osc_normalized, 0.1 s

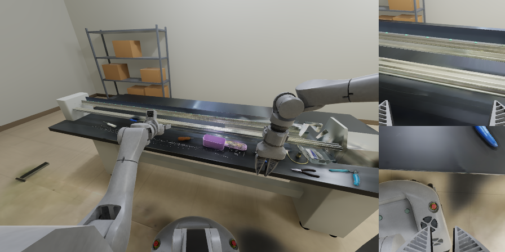R 213 -306 62, 1 0 -100, -24 -97 0, 26. L 520 213 138, 91 -1 -42, -2 -100 0, 119. Base. Camera -233 26 574, 86 0 -50, 0 -100 -1

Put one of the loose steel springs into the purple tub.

[0.000, 0.000, 0.000, 0.000, 0.000, 0.000, 0.57, 0.000, 0.000, 0.000, 0.000, 0.000, 0.000, -0.98, 0.030, 0.009, 0.010]
